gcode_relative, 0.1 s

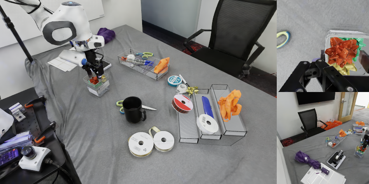R 460 -23 117, 0 -1 -100, -32 95 -1, 64. Camera 276 -715 625, 39 62 -68, 81 -59 -7

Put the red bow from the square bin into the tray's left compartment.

G91 G1 X-1.3 Y4.1 Z-0.1 A0.0 B0.0 C0.0 S65.2
